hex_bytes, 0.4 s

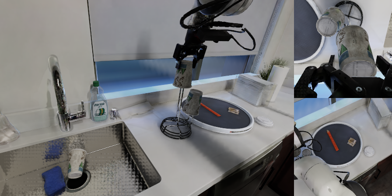R 178 135 634, -9 98 20, -91 1 -42, 78. Camera 469, 2 42 91, 100 -5 0

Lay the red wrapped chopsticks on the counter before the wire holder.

800807802800800800140
